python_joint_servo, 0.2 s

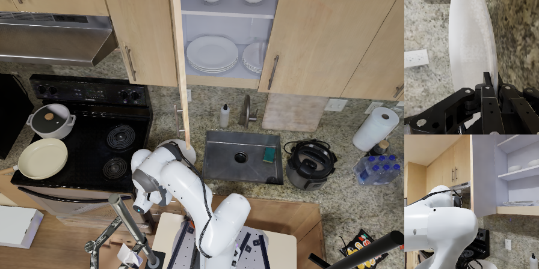R joints 62 62 0 -110 -104 113 86, 423 365 120, 91 -18 -38, -36 12 -93, 6. Camera -340 19 1637, 57 10 -82, 18 -98 0
arm.servo_j([1.076, 1.086, 0.008, -1.919, -1.818, 1.978, 1.505])
arm.gripper.move(0.006)

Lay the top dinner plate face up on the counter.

arm.servo_j([1.095, 1.074, -0.007, -1.927, -1.813, 1.938, 1.463])
arm.gripper.move(0.000)
